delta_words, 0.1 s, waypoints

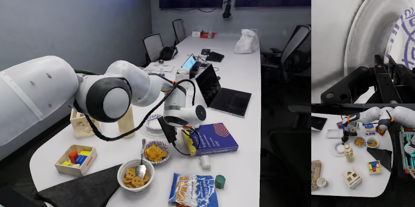R 21 652 778, -45 69 57, -39 -72 57, 13. Camera 677, -2 53 85, 100 4 0

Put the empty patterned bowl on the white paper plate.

R right 5 up 3 away 4 tipaway 1 open 1
